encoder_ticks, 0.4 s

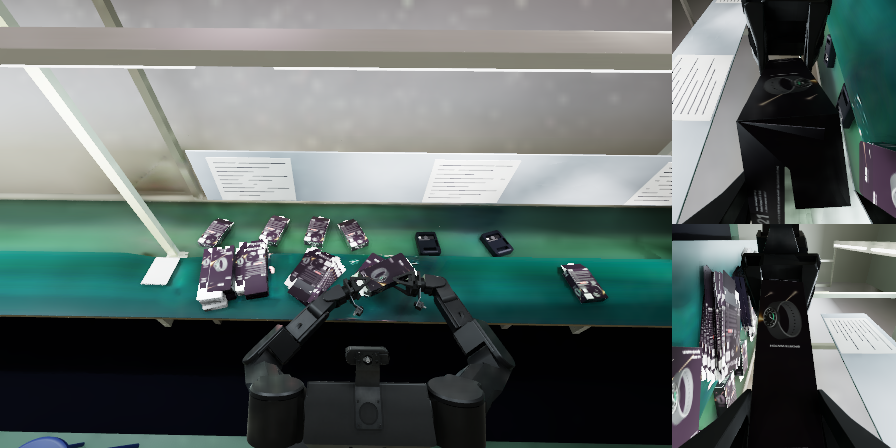R joints -35 38 44 -68 40 -10 -68, 482 -166 187, 10 99 0, 0 0 100, 41. L joints 30 -18 -48 84 -55 -2 20, 481 -55 184, 46 -89 2, 0 -3 -100, 42. Camera -100 66 1247, 64 0 -77, 1 -100 0
1645,2477,2545,1276,2501,1934,1271,41,2384,1842,1501,3008,1417,2030,2276,42

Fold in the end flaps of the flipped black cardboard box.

1645,2477,2545,1276,2501,1934,1271,62,2384,1842,1500,3008,1417,2030,2278,41
